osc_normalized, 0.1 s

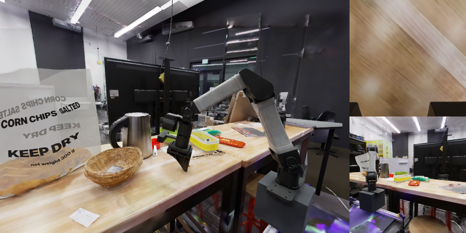R 289 248 13, 15 12 -98, 64 -77 0, 23. Camera -103 616 327, 78 -60 -17, -60 -80 3

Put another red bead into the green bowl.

[-0.002, 0.004, -0.004, 0.008, 0.005, -0.006, 0.39]
